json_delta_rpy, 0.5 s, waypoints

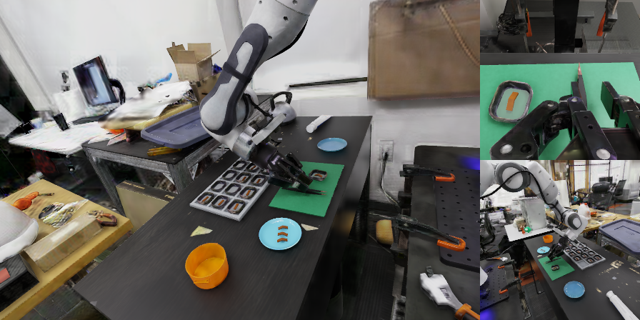R 435 -2 38, -82 3 -58, 2 100 1, 28. Camera 225 530 450, 54 -70 -47, -84 -50 -22

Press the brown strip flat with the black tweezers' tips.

{"arm": {"position": {"x": -3.6, "y": -4.2, "z": -18.1}, "rotation": {"roll": -0.8, "pitch": -0.4, "yaw": 1.5}, "grip": 0.32}}
